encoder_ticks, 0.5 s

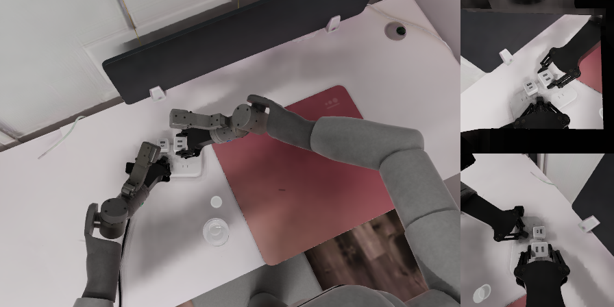R joints 65 17 -103 -50 64 8 24, 542 54 55, 28 68 -67, 93 -37 0, 43. L joints -24 35 44 -79 -29 24 -22, 522 109 41, 54 -57 -62, -73 -68 0, 0. Camera 190 53 1038, 27 -11 -96, -39 -92 0
2785,2236,873,1475,2776,2139,2318,43,1770,2443,2551,1154,1716,2315,1796,0

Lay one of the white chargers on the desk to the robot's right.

2817,2282,904,1388,2769,2191,2307,0,1768,2443,2552,1155,1717,2321,1797,0
